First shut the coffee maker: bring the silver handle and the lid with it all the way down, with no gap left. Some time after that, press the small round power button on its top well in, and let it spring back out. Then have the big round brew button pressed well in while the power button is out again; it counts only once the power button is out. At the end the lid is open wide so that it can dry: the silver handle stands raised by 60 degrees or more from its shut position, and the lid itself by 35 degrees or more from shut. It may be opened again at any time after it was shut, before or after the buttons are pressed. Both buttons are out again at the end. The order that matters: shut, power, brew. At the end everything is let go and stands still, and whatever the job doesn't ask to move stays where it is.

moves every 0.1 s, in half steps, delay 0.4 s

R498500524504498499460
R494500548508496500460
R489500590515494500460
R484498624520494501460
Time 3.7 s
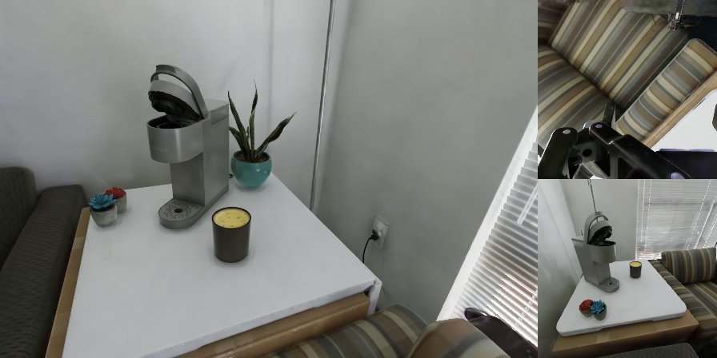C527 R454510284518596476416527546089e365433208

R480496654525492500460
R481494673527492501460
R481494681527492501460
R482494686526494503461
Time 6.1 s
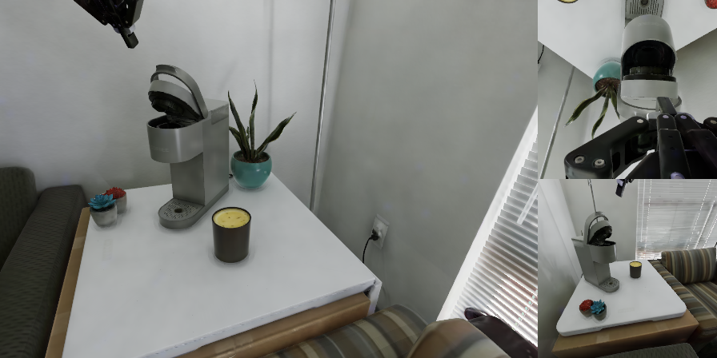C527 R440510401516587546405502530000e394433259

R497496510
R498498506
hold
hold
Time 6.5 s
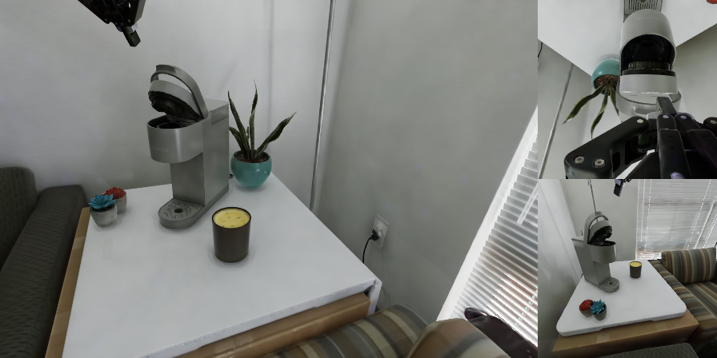C527 R440509402516587547405500531000e395433260

hold
hold
R499500496
hold
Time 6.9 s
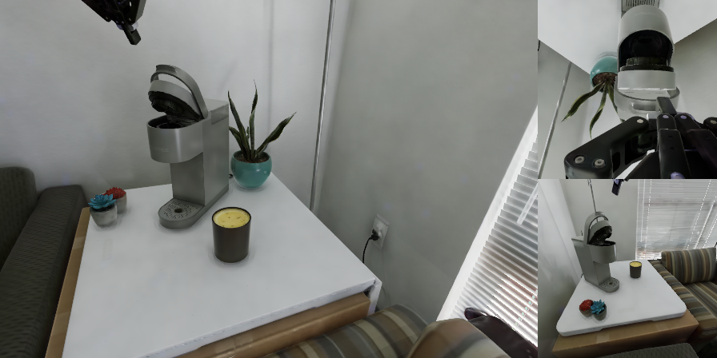C527 R440509403515586548405500531000e395434261

hold
R506506524
R515512554
R526522592
R536530621498500499500
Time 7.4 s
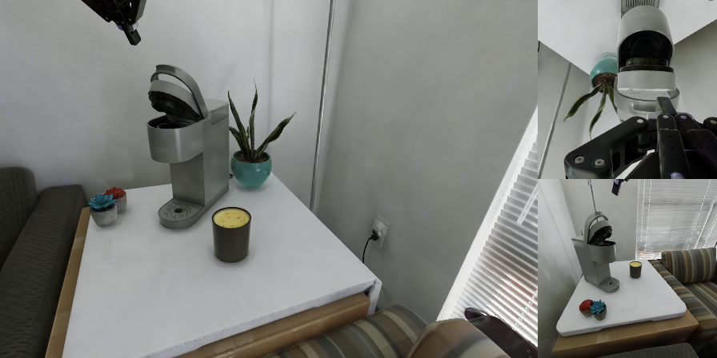C527 R439509403515587547405500531000e395434262

R544532632
R550528631496502499500
R549520620
R548510608497502497500
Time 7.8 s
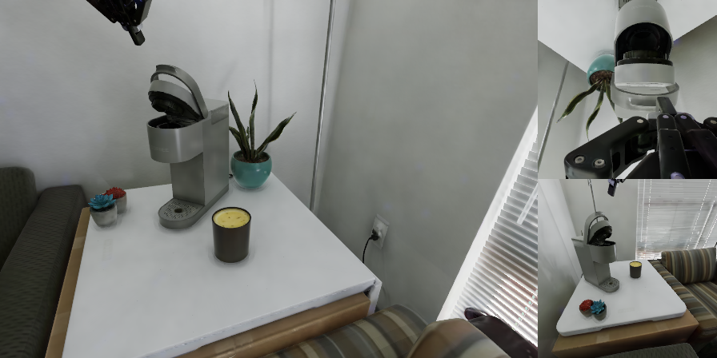C527 R441510413513587547405499530000e399439270

R540518585
R535530565499502496500
R525544538500502494500
R518554517500502494500
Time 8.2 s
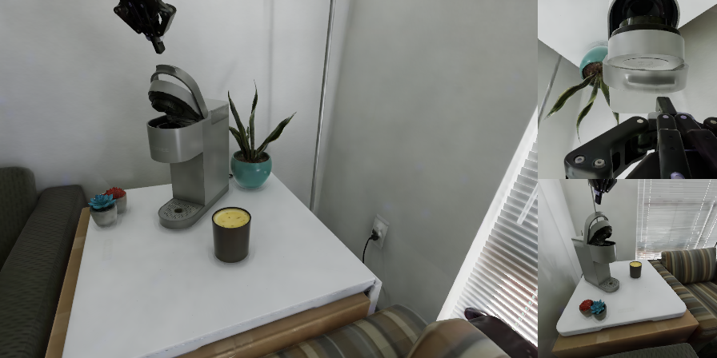C527 R445514426512588545404498529000e403448282

R505548481500502494500
R496536453502504492500
R486528426500504494500
R480520404495504495500
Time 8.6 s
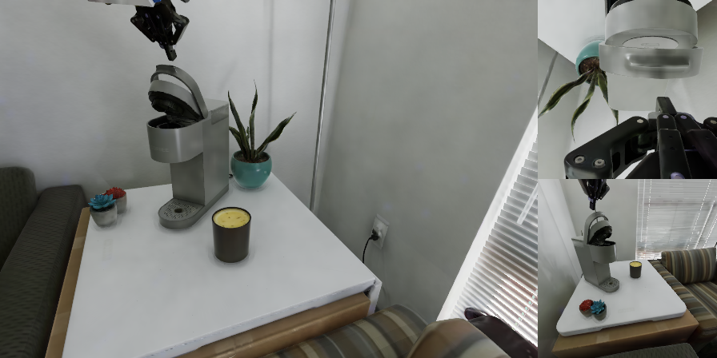C527 R447520433511589544404497529000e406455289

R483516400488502497500
R487516408484502498500
R493516424484504500500
R498518437481504501500
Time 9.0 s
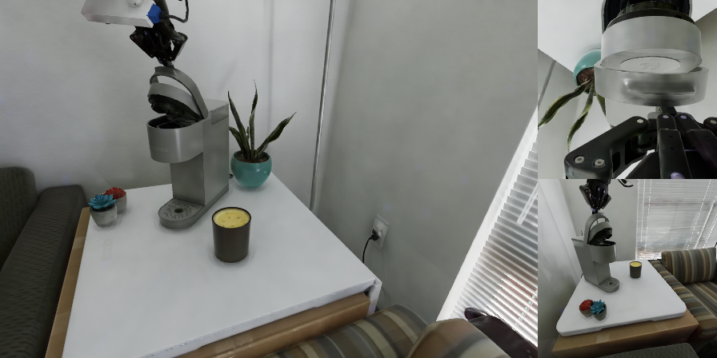C527 R445527429511590543404497529000e405453287

R502514455485504500500
R507506467492502498500
R509500475
R509498480
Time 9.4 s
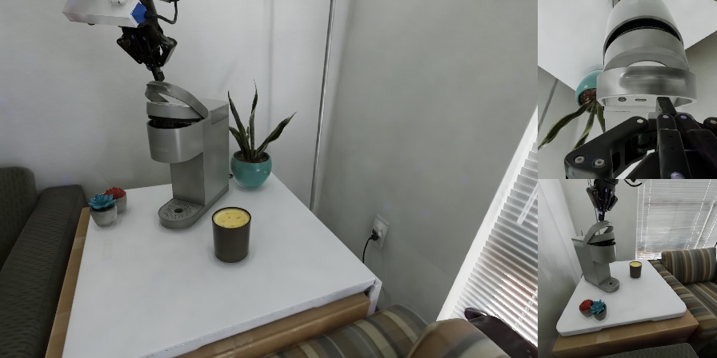C527 R442529420509593536404498529000e404449283

R509498480
R509498480
R509498480
R507498483
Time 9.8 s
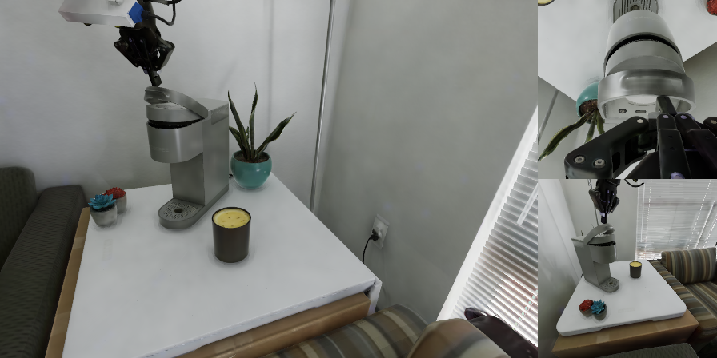C527 R442530418509594534404498529000e404449283

R501510482496502499500
R494522482494502500500
R492538481493502502500
R492548481493500502500
R492554483493500502500
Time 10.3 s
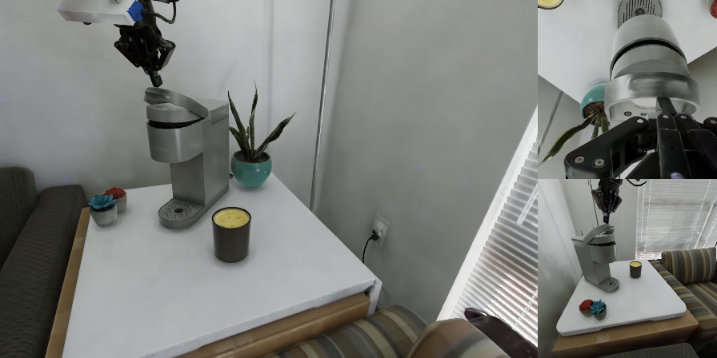C527 R443530416510594532405500530000e403448282

R493556488
R494556492
R496562493
R495566495
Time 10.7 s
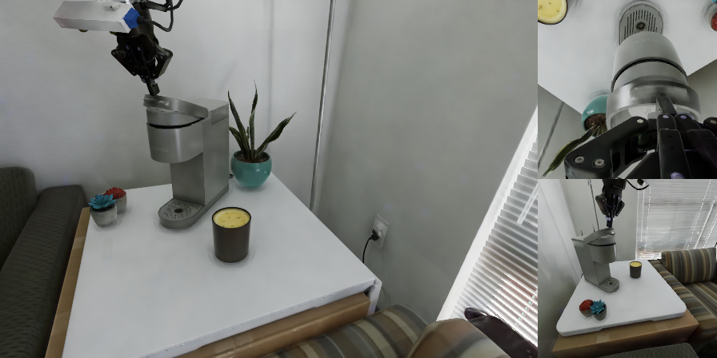C527 R442535412509595529405500530000e403447281

R495572495
R495576495
R497578495
R497576497
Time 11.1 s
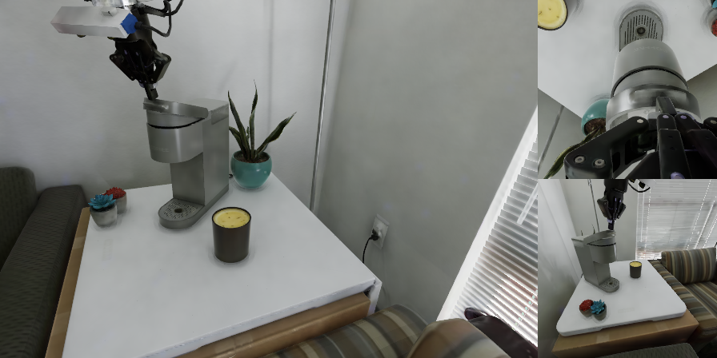C527 R441536411509595529405500530000e403447281

R498574499
R499568504
R500560508
R502548515
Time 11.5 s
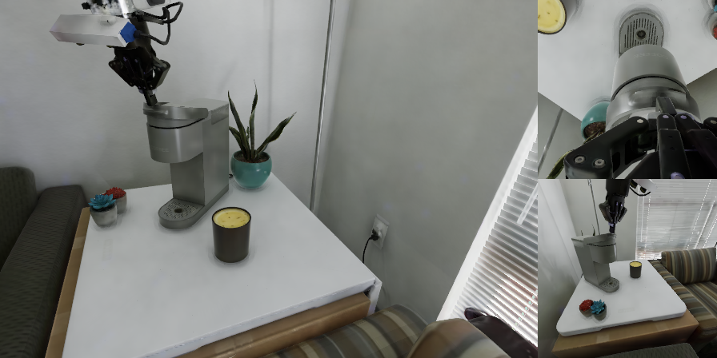C527 R441540409509595529405500530000e403446280

R505532522
R506516526
R506512526
R506512526
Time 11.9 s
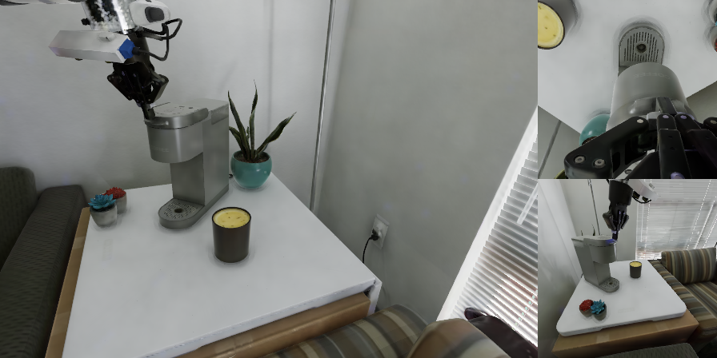C527 R440547407508596525405500530000e403447281

R506512526
R504512524
R504512524
R505512522
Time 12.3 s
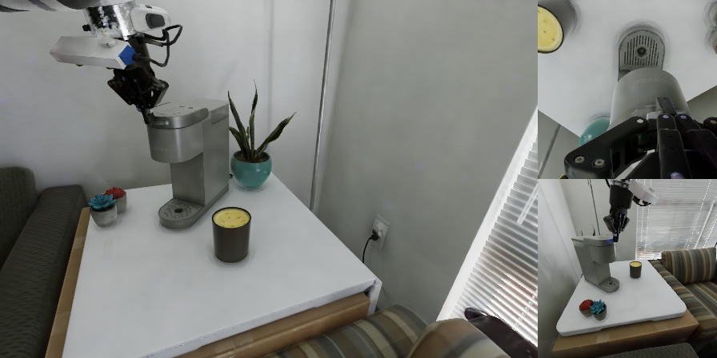C527 R440548407508596526405500530000e404447281

R505512522
R502498517506500500500
R501482513507500498500
R500462506511500497500
R498442499513500497500
R499432498516500496500
R499428496516500496500
R516446527516500496500
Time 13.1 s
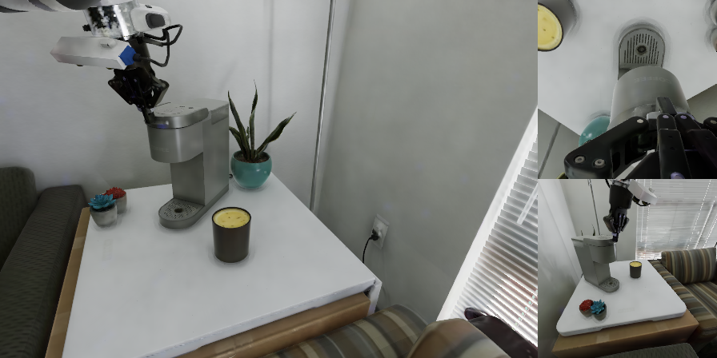C527 R440547407509596527405500531000e403447280

R532466560516500496500
R551484596518500496500
R568494627518498496500
R572508628520498495500
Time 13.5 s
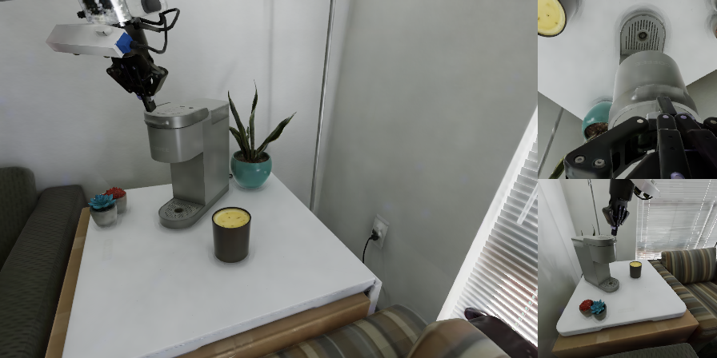C527 R441539408511594533405501531000e403446279

R569520622520496493500
R554526595516496494500
R538526574512494495500
R525518554507494496500
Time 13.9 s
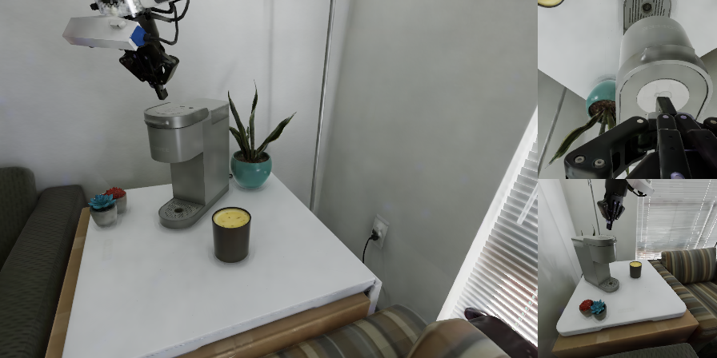C527 R449537421514590542405499533000e406451284

R518510542505494495500
R512500532503494497500
R508496525503494497500
R507492520503494497500
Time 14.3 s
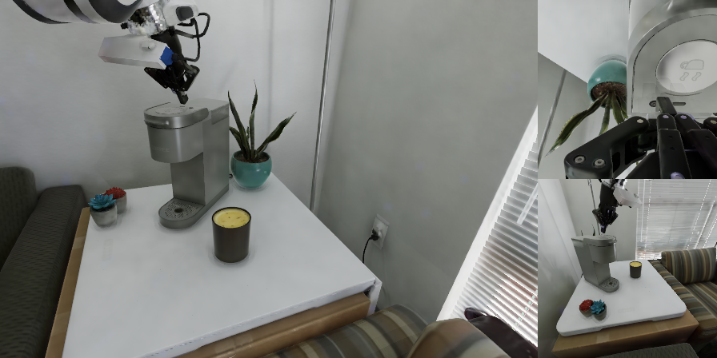C527 R454542429515588546406499533000e409458290

R504494518503494497500
R504494518503494497500
R504496518501494496500
R502504515
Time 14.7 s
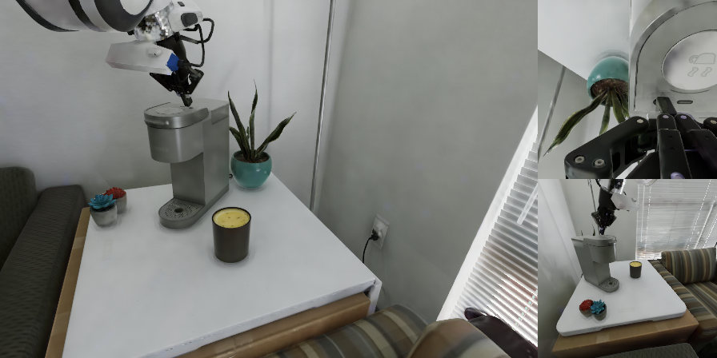C527 R455542431515587546406499533000e410460292

R501514511
R500524506
R499530504
R499532502
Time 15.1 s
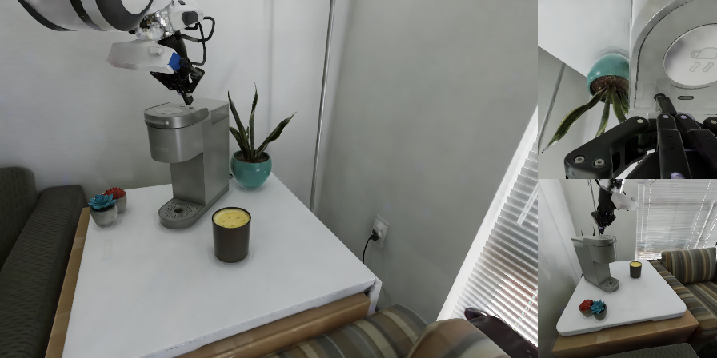C527 R455542432516587547405500531000e410461292

R498536499
R499536498
R497536495
R498536493
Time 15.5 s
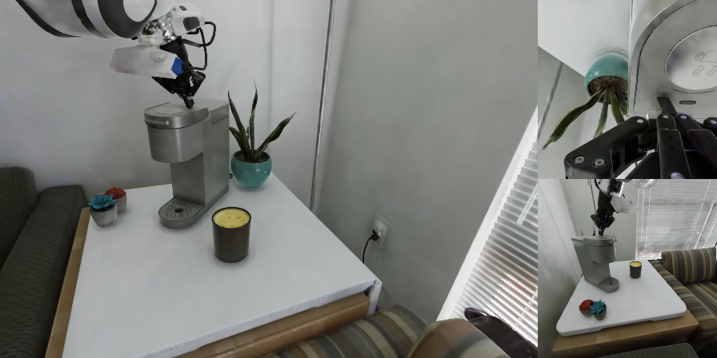C527 R456544433516586548405500531000e410462293

R498536493
R498536493
R498536493
R498536493
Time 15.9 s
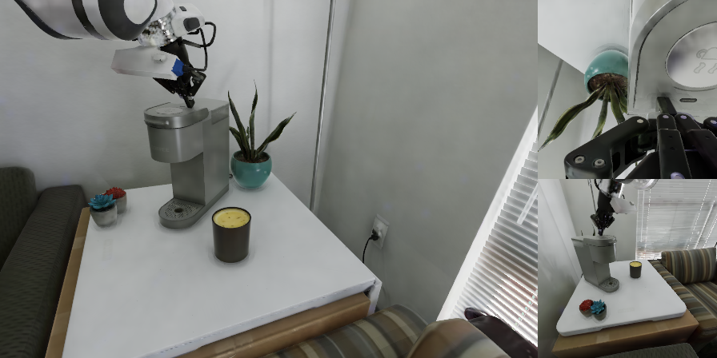C527 R456544433516586549405500531000e410462293

R498536493
R498536493
R498536493
R499514496
R501492498
R499476498
R499460498
R479462478
R461466459
R443480440495500503500
R434494423493500502500
R436508419495502503500
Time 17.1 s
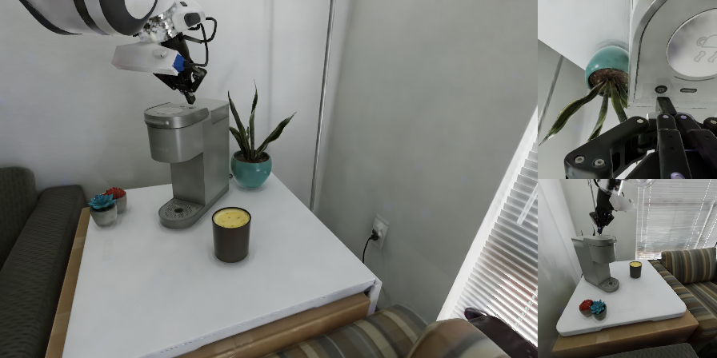C527 R456540435516585550405500531000e410461293

R444520421497504503500
R461530434497506503500
R477534446497506503500
R486536457498506501500
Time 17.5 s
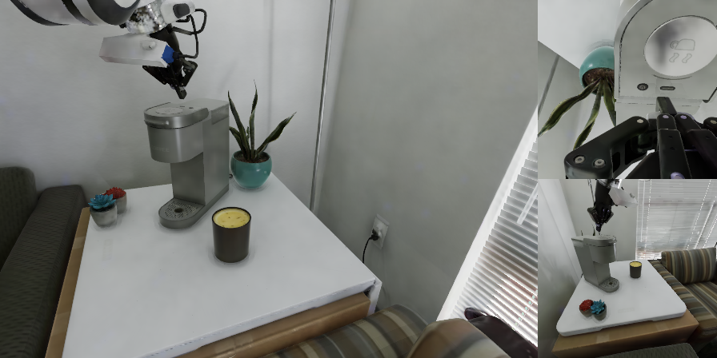C527 R449539431515586549404501528000e407457290

R493536465498506501500
R496534470498506501500
R496540468497506503500
R496540468495506503500
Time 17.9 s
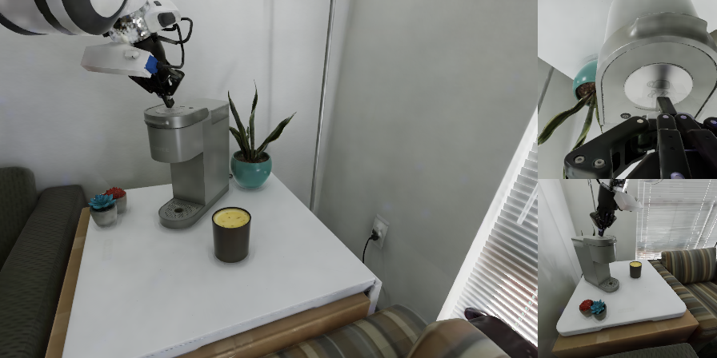C527 R445544426514586549404500528000e406454288

R494540467495506503500
R494540467493506502500
R494540467493506502500
R494540467493506504500
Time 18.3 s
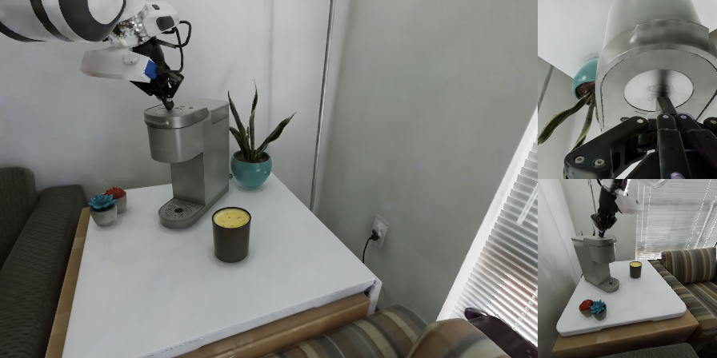C527 R445544426515585550404500528000e406454288

R494540467493506504500
R494540467493506504500
R494540467493506504500
R494540467493506504500
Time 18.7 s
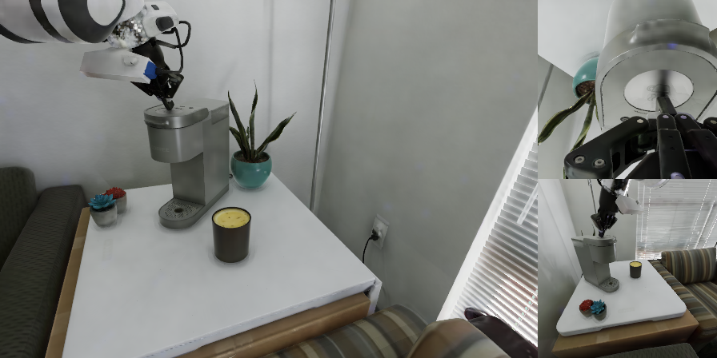C527 R445544426515585551404501528000e406453287

R494540467493506504500
R498512475495504503500
R501484482496502501500
R499468473501502498500
R498452462503500497500
R482452412510500494500
R464458362514500493500
R452478336514500493500
R448494329514500495500
R453518347511500497500
R462536370513502499500
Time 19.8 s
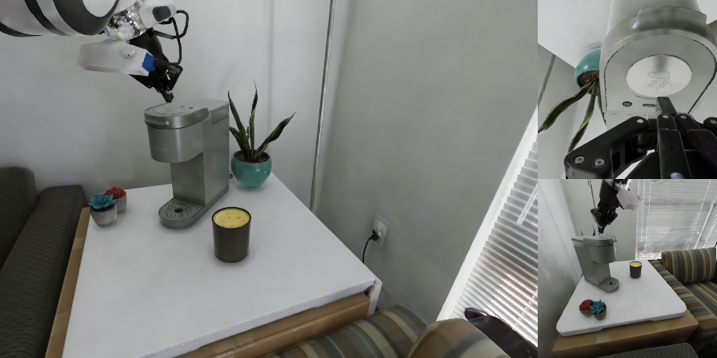C527 R445538424517581556404502527000e404449283

R474562408512502501500
R487580441512502503500
R496582468512504503500
R503578490511504505500
